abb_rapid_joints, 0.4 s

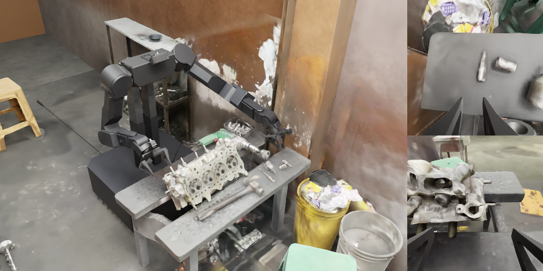R joints 14 5 -3 -123 -6 -1 41, 371 -232 117, 93 -1 -38, -2 -100 -2, 99. L joints 45 -33 -38 63 43 16 -62, 614 364 77, 50 11 -86, 7 -99 -8, 24. Camera 1494 -986 1219, -61 56 -56, 67 74 0
T_ROB_R: MoveAbsJ [13.7,4.9,-2.8,-122.7,-6.4,-1.3,41.4], vmax, fine, tool0;
T_ROB_R: g_MoveTo 99.3;
T_ROB_L: MoveAbsJ [45.5,-33.3,-38.3,62.8,42.9,16.2,-62.2], vmax, fine, tool0;
T_ROB_L: g_MoveTo 24.0;

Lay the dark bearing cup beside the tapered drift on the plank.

T_ROB_L: MoveAbsJ [32.1,-40.9,-36.6,95.8,31.8,45.1,-73.5], vmax, fine, tool0;
T_ROB_L: g_MoveTo 25.2;
